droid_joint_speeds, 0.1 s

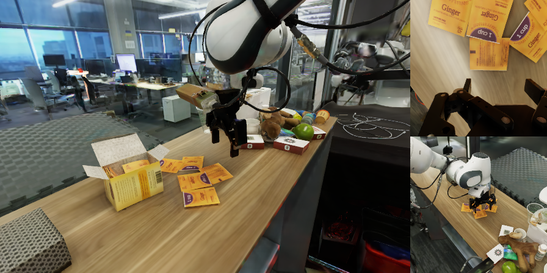R joints 7 29 -11 -100 3 129 108, 669 -31 62, 3 -3 -100, 92 -38 4, 83. Camera 383 391 313, 59 -71 -38, -78 -63 -3

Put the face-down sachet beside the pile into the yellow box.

[-0.03, 0.01, 0.03, 0.01, 0.03, -0.02, 0.00, 0.00]
